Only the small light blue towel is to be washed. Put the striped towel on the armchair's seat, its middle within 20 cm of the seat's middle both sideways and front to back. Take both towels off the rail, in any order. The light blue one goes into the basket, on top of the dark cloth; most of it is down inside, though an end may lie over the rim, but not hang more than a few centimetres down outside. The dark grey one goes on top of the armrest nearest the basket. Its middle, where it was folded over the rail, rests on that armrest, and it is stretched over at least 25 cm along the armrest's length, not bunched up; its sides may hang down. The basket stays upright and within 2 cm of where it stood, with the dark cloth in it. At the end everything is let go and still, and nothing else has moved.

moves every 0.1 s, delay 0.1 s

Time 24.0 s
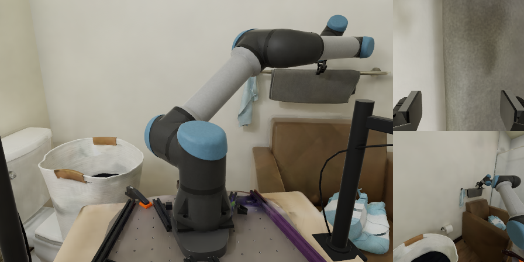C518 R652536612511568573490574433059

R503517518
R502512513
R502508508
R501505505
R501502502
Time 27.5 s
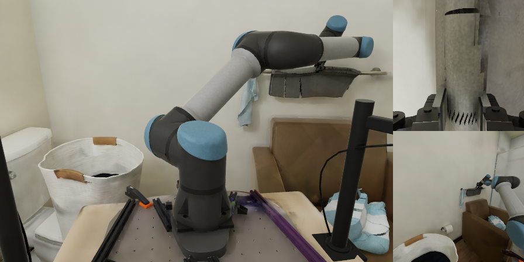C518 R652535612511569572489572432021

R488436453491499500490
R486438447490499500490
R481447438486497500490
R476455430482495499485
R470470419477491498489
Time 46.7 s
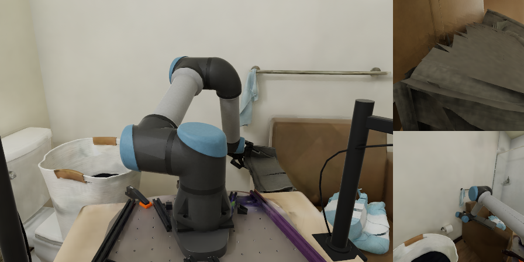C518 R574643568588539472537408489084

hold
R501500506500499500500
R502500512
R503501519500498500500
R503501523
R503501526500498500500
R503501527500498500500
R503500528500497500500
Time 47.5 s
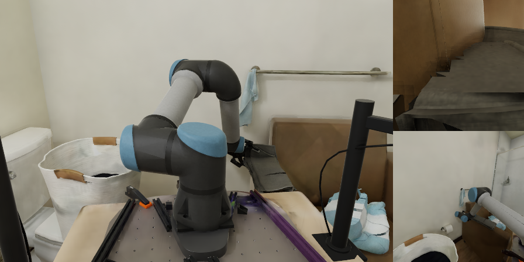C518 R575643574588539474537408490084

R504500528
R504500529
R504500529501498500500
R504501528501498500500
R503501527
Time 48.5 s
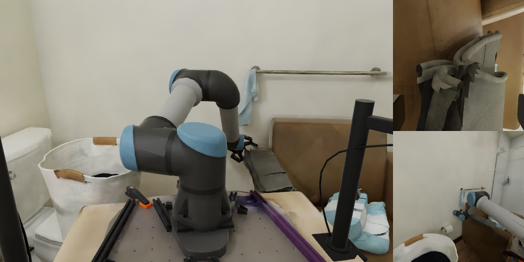C518 R577643588589539477537408490084

hold
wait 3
R496499490500499500500
R493498481499498499500
R489496471499497499493
R486493464500497498493
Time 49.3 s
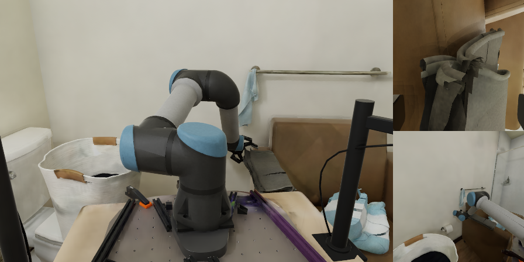C518 R576644586589539478538408491084

R484491459500497497490
R483490456500497497490
R482490455500497497491
R482489454500497497493
R483490458500497497492
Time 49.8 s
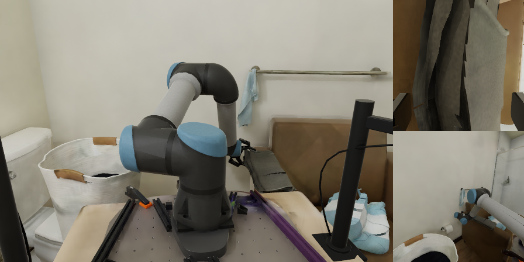C518 R572643574591537480536407493075

R484490461500497497493
R489491472500498498460
R493492482500499499460
R496494490500500499460
R498494495501500499460
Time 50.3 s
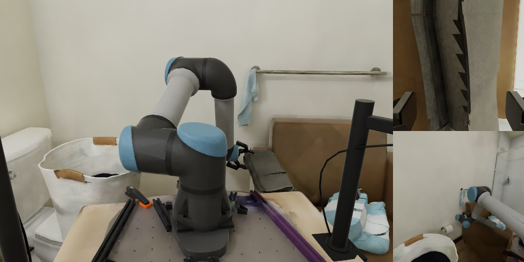C518 R568641564592535482534406494062

R499495498501500499460
R499495499501500499460
R500496500501500500470
R500497500500500500472
R500498500500500500479
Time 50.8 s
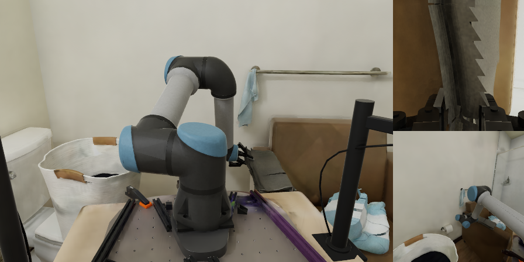C518 R567640563592534482534406494015

R500499500500500500490
R500500500500500500491
R500501500500500500491
hold
hold
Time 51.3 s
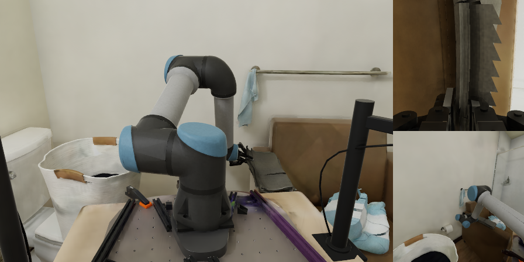C518 R567640563592534482534406494009

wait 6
R504500500500501500491
R508499499500503501491
R513498498500504501491
R516497497500505501491
R518495498500506502491
R519494498501506502491
R520493498501507502491
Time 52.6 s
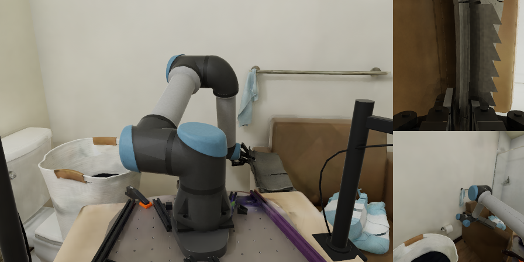C518 R570640562591535479534406493009

R520492498501507502491
R520492498501507501491
R520492498501506501491
R516493499501505501491
R511494499500503501491
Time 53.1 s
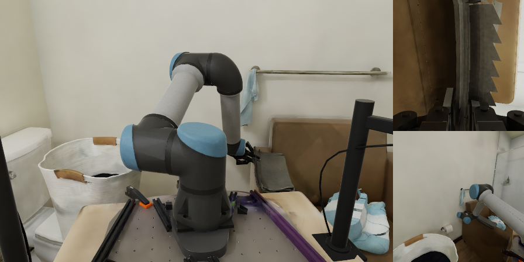C518 R576639562589537473535407490009

R507495500
R504496500
R503496501
R503496501
R502497501
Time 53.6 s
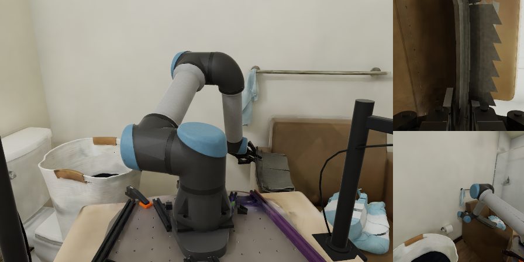C518 R577638561588537471536407489009

R502497500
hold
hold
hold
hold
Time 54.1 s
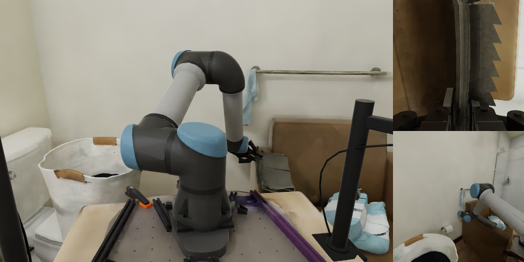C518 R578637562588537471536407489009

hold
R499502499
R499502499
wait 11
R497500501501499500491
R494501502501498500491
R491502502501496500491
R489503502500495500491
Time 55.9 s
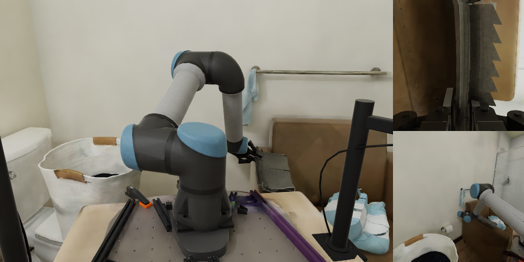C518 R577638562588537472536407489009

R491502501500496500525
R494502501500497500525
R496501500500498500525
R498500500500499500525
R499500500500500500518
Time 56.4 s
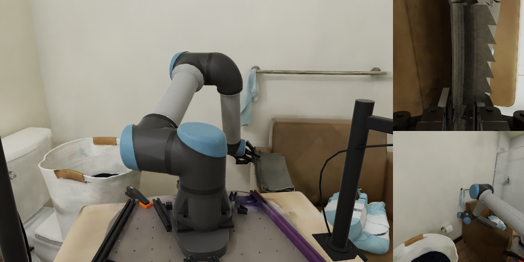C518 R575638562589537475536407490022

R499500500500500500505
R500500500
hold
hold
hold
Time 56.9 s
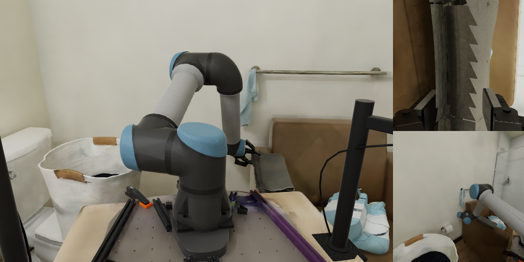C518 R575638562590537475535407490034

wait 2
R493499501
R485499502
R475497503
R468496504
R459489506500500500507
R453482508500500500507
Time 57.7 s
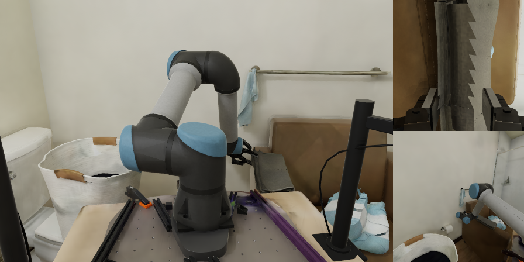C518 R570638562590537475536407490034

R456468510505497503508
R461456511511494506508
R473437514520489512500
R483421516527485517500
R491407520533481521500
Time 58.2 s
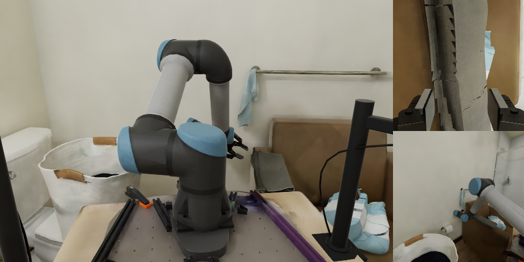C518 R559628565588543482541410485041

R496396522537478523500
R501391527540477524500
R505388532541476524500
R509388539542476524511
R512388544542476524511
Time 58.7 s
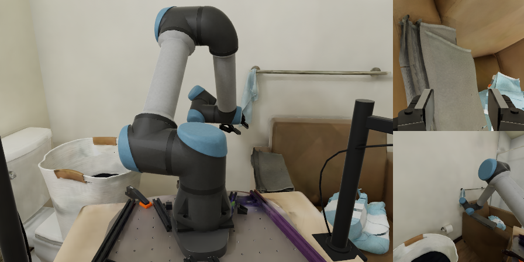C518 R557600572575564519566433466042

R516390552542476524523
R520391557542476524523
R522395560540477524525
R524399561539478523522
R523409556535481520521
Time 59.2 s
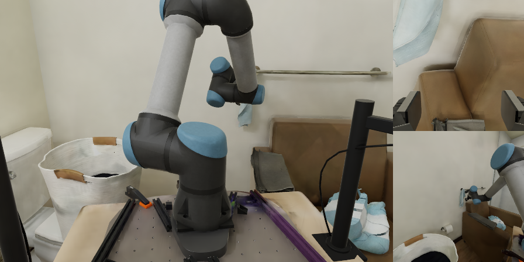C518 R562570589547562562588469464063

R522418551531483518517
R518433541525487514513
R515446533520489511510
R511463522514493507505
R508477514509496504500
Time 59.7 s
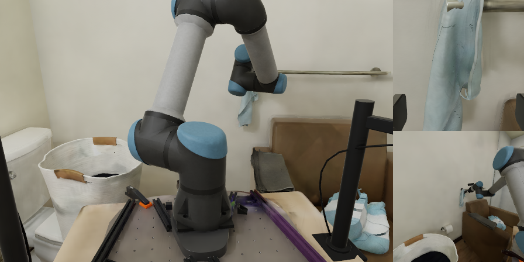C518 R568548603525546585596496474082

R505486507505498502500
R503492504
R503495502
R502497501
R502498501
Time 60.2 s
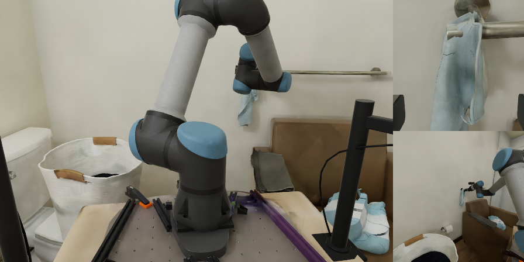C518 R569544606521542588597500477084

R502498500
hold
hold
hold
hold
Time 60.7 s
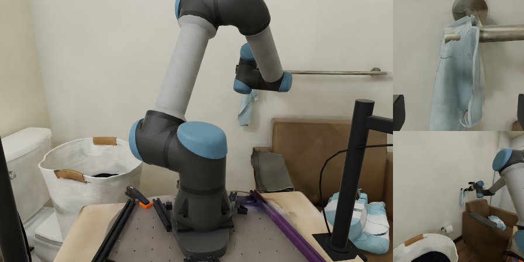C518 R569543606522542588597500476084

hold
R502507513
R505514526
R508520538
R509524546499499501500
R509524546
R508523543
R507521540
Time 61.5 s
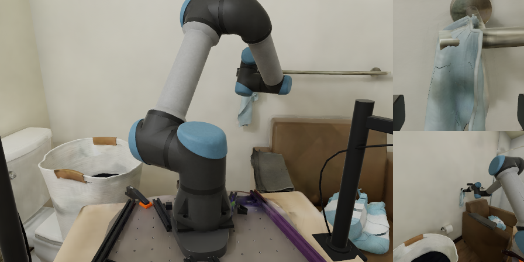C518 R572548616521542588597500477084

R506520537
R505518534
R505517532
R503513523500500500460
R501510516500500500460
